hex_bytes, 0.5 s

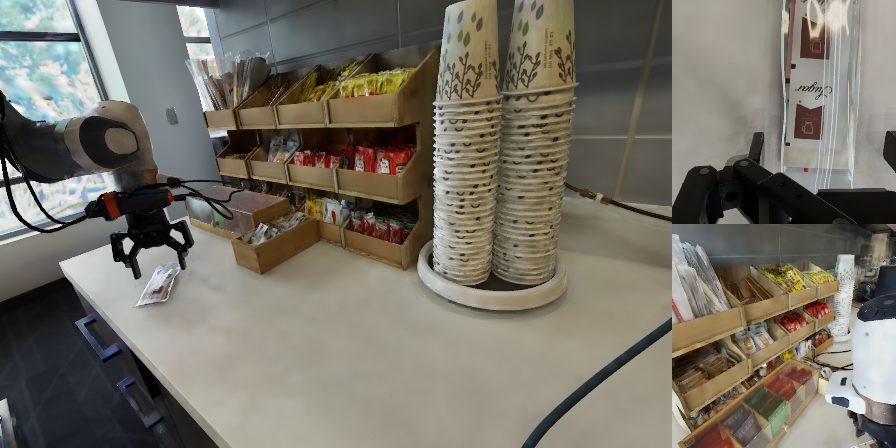R -413 318 607, 3 98 -18, -97 -2 -25, 88. Camera 329, -5 38 92, 99 12 0

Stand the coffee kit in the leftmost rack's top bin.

80B80180580080080000D
